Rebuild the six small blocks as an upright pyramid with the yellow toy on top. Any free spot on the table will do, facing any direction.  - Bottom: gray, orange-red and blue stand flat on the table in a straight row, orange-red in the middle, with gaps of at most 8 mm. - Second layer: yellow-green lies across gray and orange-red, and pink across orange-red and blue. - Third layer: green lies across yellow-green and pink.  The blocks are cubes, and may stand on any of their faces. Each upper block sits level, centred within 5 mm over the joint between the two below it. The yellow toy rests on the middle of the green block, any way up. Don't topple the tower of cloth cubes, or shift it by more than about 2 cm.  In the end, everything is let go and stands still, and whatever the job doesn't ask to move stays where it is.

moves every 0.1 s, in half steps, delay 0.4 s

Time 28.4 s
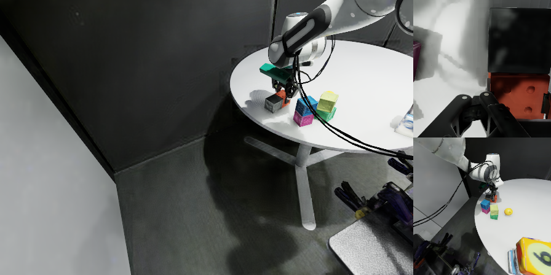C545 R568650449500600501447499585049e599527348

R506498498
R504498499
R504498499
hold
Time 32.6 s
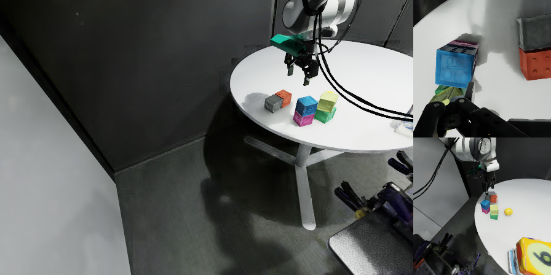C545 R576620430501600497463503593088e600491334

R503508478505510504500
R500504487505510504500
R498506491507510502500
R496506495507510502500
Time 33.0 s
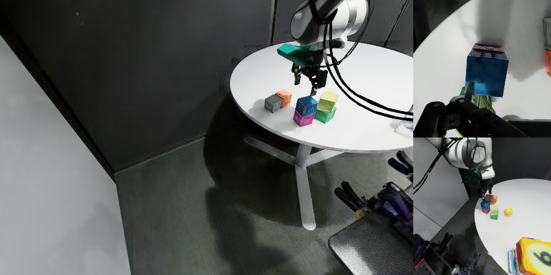C545 R580625420502600497467503594088e600487330

R494506499507508502500
R494504502507508502500
R494504505507508502500
R494502505507508502500
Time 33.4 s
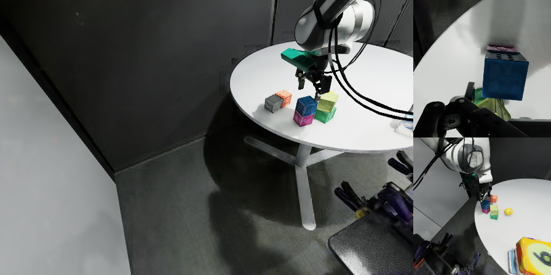C545 R582627416501600497469503595088e601486329

R492500509507506502500
R490496513507506502500
R487494517507506502500
R487494520508504504500
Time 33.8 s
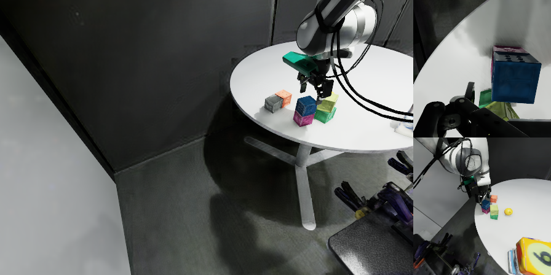C545 R582628413502600497471504596088e600485329

R487494520508504504500
R490494520507504502500
R489496516504502502500
R491496512
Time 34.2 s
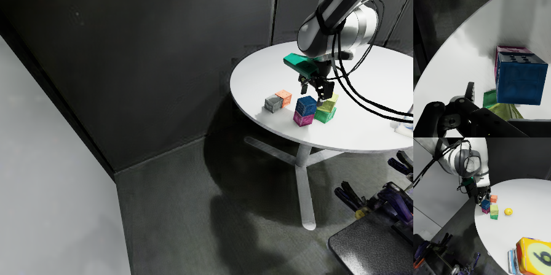C545 R583629412502600497472503596088e600485328

R494498509
R495500506
R496502505
R496502505
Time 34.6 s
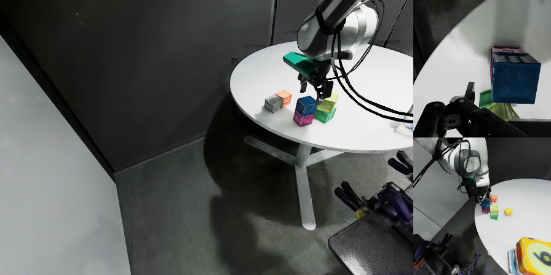C545 R582628414501600499473501596088e600485328

R496502505
R498504504
R498504501
R500506500
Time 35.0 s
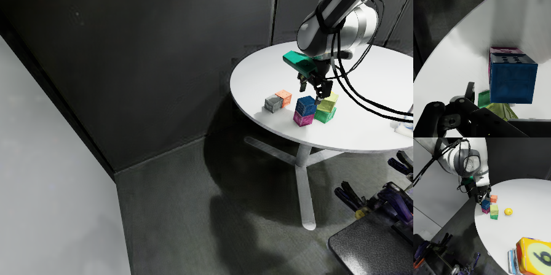C545 R581627414500600500473500596088e600485328

R500506500
R500506500
R500506500
R500504500
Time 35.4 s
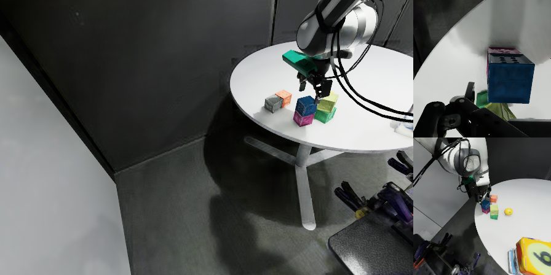C545 R581627415500600500473500596088e600485328

hold
hold
hold
hold
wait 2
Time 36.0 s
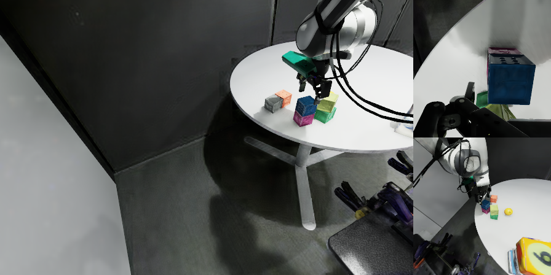C545 R581628415500600500473500596088e600485328

R502516499500502500500
R503528500
R501536502
R502538506
R500534510503502500500
R500524513
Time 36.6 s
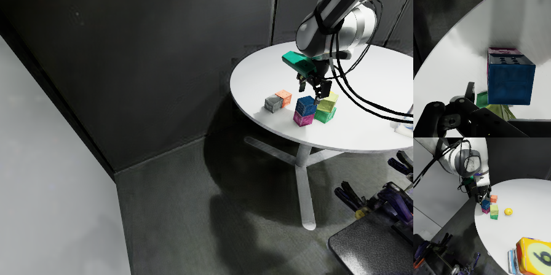C545 R581629414500600499474501596088e600486329

R500520513506500501500
R500518513506500501500
R498520511507500500500
R498522511507500500500
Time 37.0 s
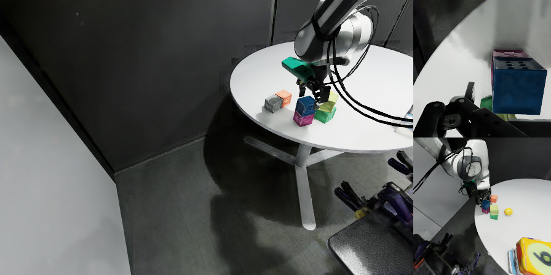C545 R582634414501600497475503597088e599488331

R498518511508498501500
R498512511507498502500
R501506512506498501500
R501502512506498501500
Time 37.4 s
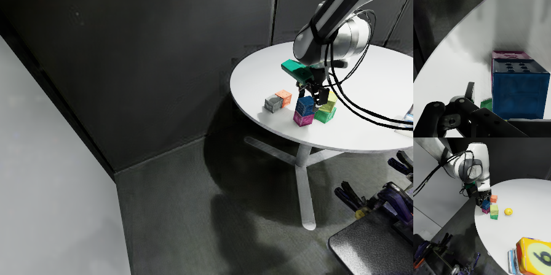C545 R582636414501600497475503597088e599490332

R501502512506498501460
R502502509506498501460
R500502507506498501460
R501502504504498499460
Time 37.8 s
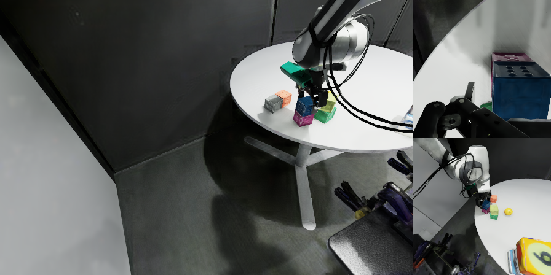C545 R581637414500600497476503597088e598491333

R503502500503498500460
R502500499500498500460
R502500496500498500460
R502500496500498500460
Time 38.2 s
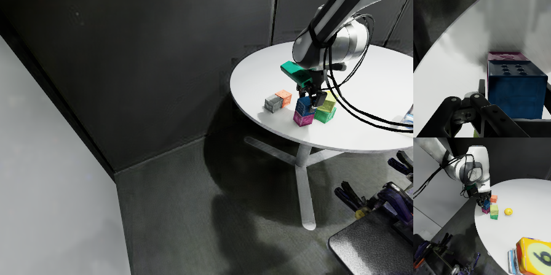C545 R581637415500600499476501597055e598491333

R502500496500498500460
hold
hold
hold
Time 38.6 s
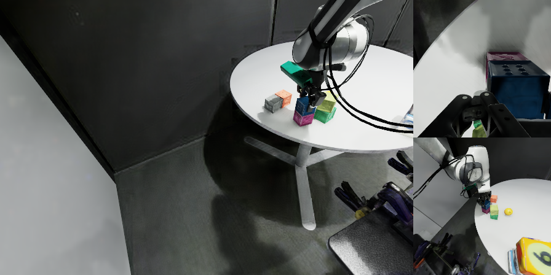C545 R581637415500600500475500597048e599491333

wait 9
R502470496
R502440496
R503400498500494500490
R505366496499488498490
R512360516496482498490
R518368534495480496490
R523414555495480496490
R526458573494480495490
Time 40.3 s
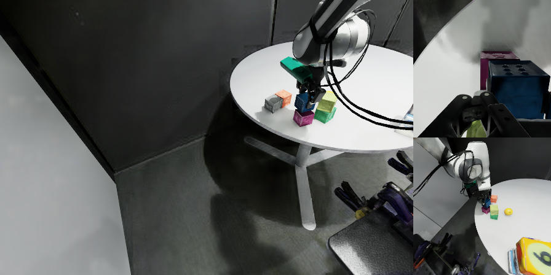C545 R580630419499600502474498596048e600488331

R527494574494482495490
R525518584495482494490
R519530590495482494490
R513532588495484494490
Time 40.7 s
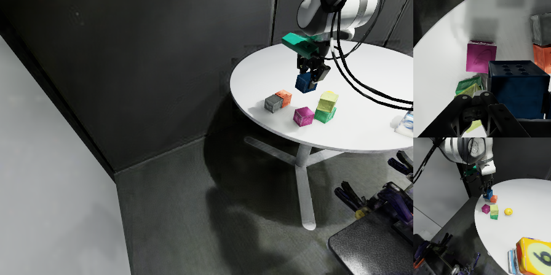C545 R581615426497600503465497594048e603484329

R509536590494482495490
R509540590494482495490
R508540588494482495490
R508554578495486494490
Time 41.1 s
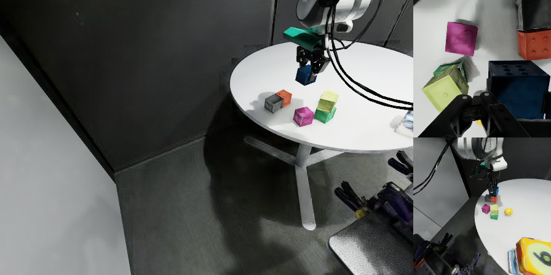C545 R584617439498600503458497591048e605491336

R504568569495488494490
R501574559495490494490
R497584542495492494490
R496584528495494494490
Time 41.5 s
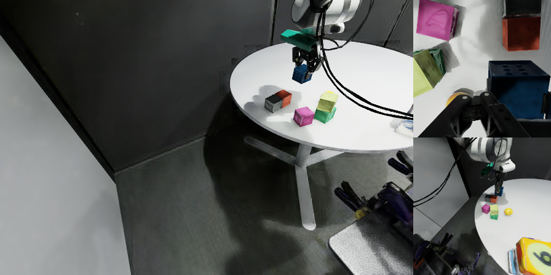C545 R585623451497600502452497588048e605503344

R496578518496496495490
R496558511496496495490
R493544508498496494490
R489530506
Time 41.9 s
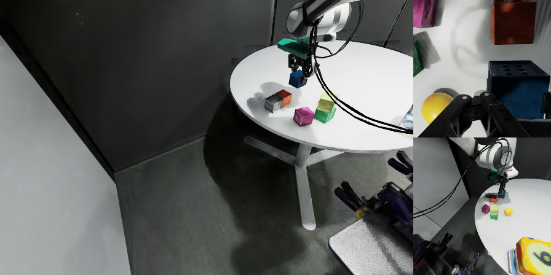C545 R585635457498600501449498586048e606517349

R491518504
R491516502
R493514500
R493514500
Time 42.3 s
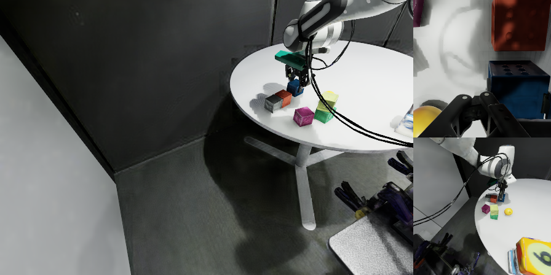C545 R584645457498600500448499585048e606525351

R493514500
R493512500
R493510500
R493506500
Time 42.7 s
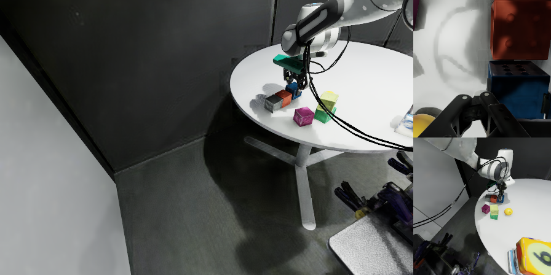C545 R583648457498600500447499585048e606528352

R494504502
R494502502501502494490
R497500502501502494490
R498498504501502494490
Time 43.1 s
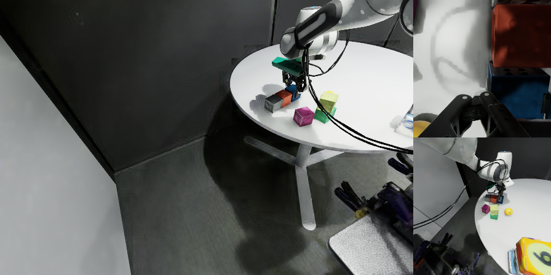C545 R582650456498600499447500585048e606530352

R498498504501502494490
R498498504501502494490
R500498503501504494490
R500498503501502494490
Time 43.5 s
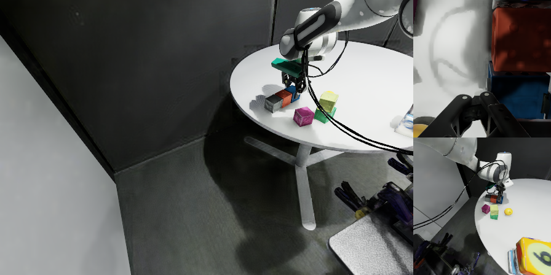C545 R581650456498600499447500585048e606531352

hold
hold
R503498498
R505498496
R505498496
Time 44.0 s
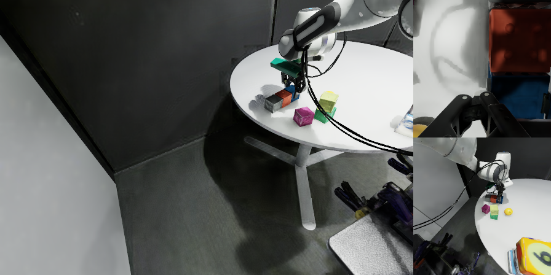C545 R581650456499600500448500585048e606531352

R505498496
R505498496
R503498498
hold
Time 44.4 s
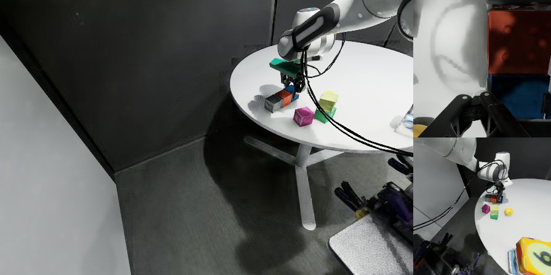C545 R581650456500600500448500585048e605531352

hold
hold
hold
hold
hold
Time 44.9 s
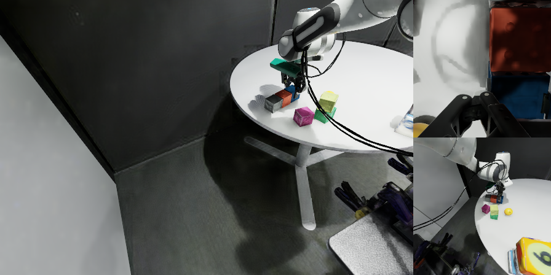C545 R581650456500600500448500585048e605531352

hold
R502500499500500500527
R500500500500500500527
R500500500500500500527
R499500498500500500520
R499500498500500500510
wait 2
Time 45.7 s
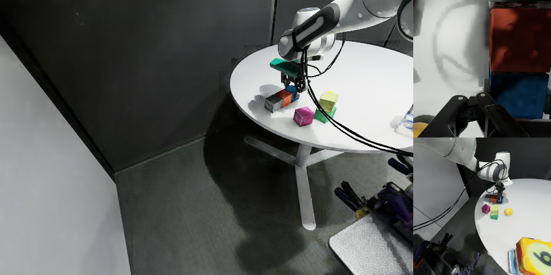C545 R581650456500600500448500585064e605531352

hold
hold
hold
hold
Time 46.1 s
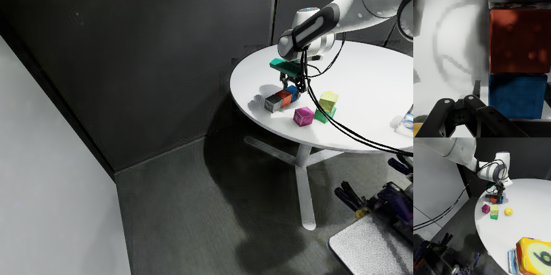C545 R581650456500600500447500585075e605531352

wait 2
R502470499500494500514
R503440498500488500514
R506402491500482500511
R511372477498476501500
R522364452496474501500
R532364429496474501500
R544396405494474499500
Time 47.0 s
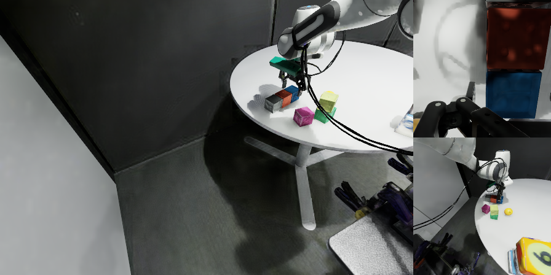C545 R581646458500600501445499584088e605527351

R550426389494476499500
R548452390497478500500
R548478390500478500500
R549494392503478500500
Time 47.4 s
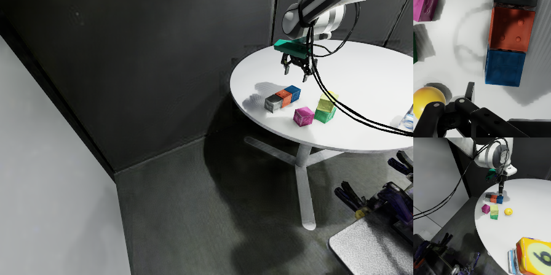C545 R584627455500600501437499578088e606512347

R547502398503478500500
R545508402506478501500
R538510410506480501500
R532510419506480501500
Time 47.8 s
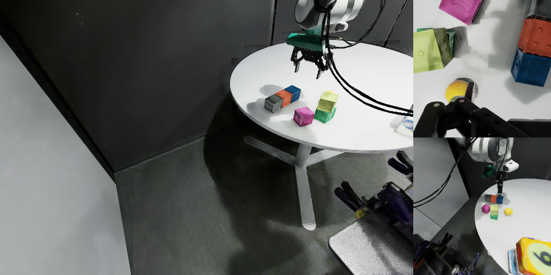C545 R590622442500600498431502572088e608497341

R524506432504482502500
R517502445505482504500
R511498457505484504500
R507496465508486504500
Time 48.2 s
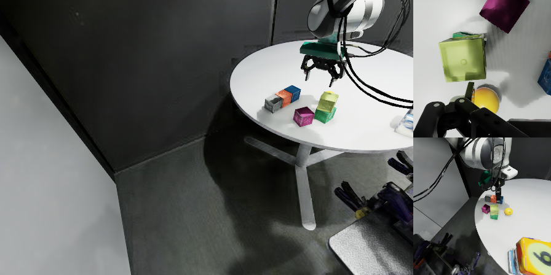C545 R598626430501600497426503568088e610489337

R504496472508486504500
R502496476505488504500
R502496479505488504500
R501494482505488504500
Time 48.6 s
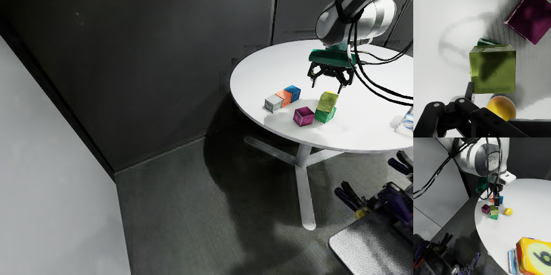C545 R601628423502600497423503564088e611486335

R503494483506488505500
R500494487506488505500
R497492492506490505500
R495490496505492504500
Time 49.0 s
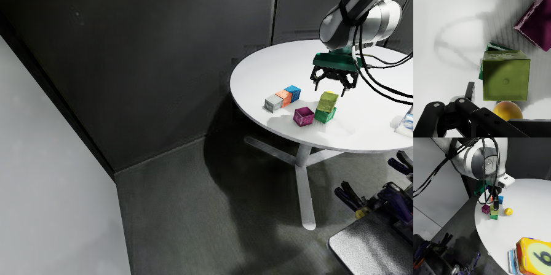C545 R602629419502600497422503562088e611485334

R493488500507492502500
R491488502507492502500
R493488500507492502500
R494490499505494504500
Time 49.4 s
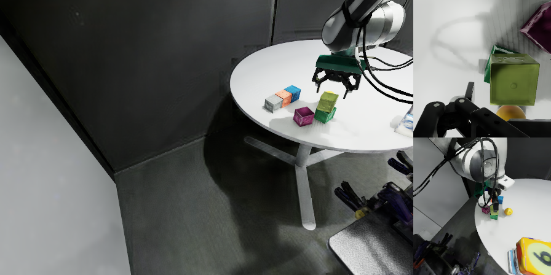C545 R603629418502600497421503561088e612484334

R499492498
R502496499
hold
hold
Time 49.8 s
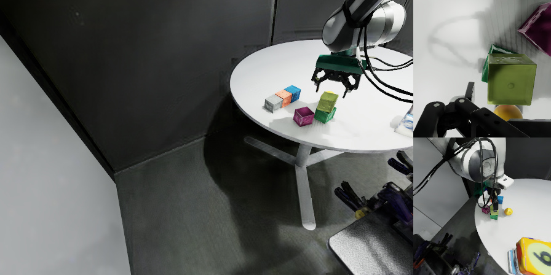C545 R602628418501600499419501559088e612483333

hold
R498502501
R500502503
hold
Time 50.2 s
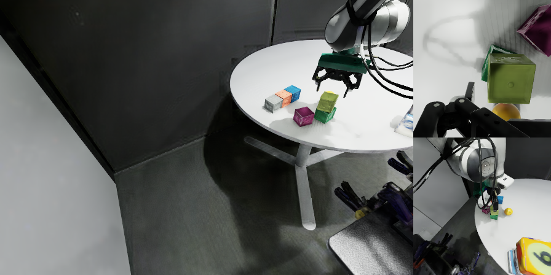C545 R603627418500600500419500558088e613482333

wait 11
R500518503500504500500
R501530504
R499540506500506500500
R498542507500508500500
R496538508500508500500
R493528508501508502500
R492524509500506503500
R490522507500506503500
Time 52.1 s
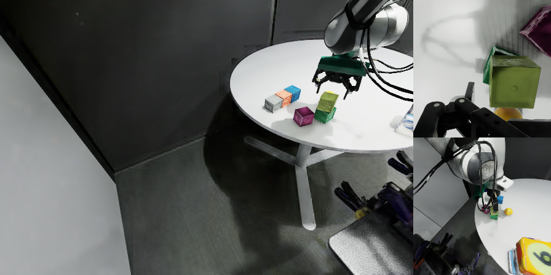C545 R603631417501600500419501558088e613484334

R490522507501506504500
R489524506501506504500
R489520506
R491514504
